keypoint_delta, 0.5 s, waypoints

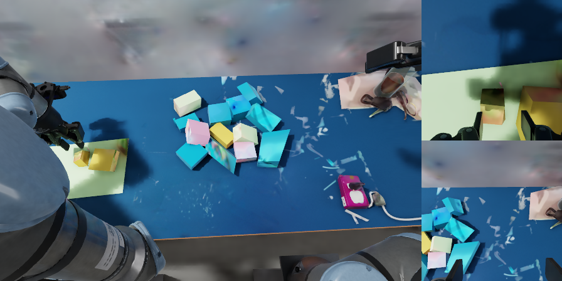R 331 349 326, 0 87 48, 100 -2 4, 88. L -410 700 332, 15 98 -11, 99 -15 7, 46. Camera 774, 1 89 45, 100 -1 0

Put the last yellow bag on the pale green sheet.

L557439511504500500495501499
